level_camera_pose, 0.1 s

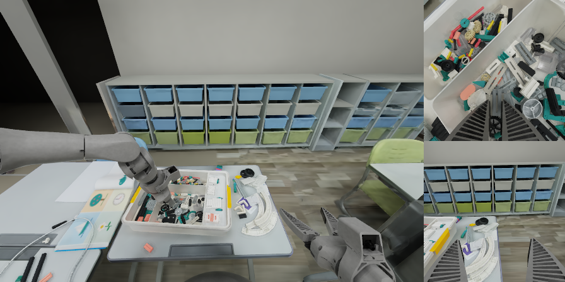R 282 453 287, -1 38 92, 100 0 1, 119. L -191 632 451, 11 96 26, 66 13 -74, 18. Base. Camera 666, 0 55 84, 100 0 0
R571613322499538592600500501119 L452658363511596526566513426018 B500500500

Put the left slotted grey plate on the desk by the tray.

L452658363511596526566513426013
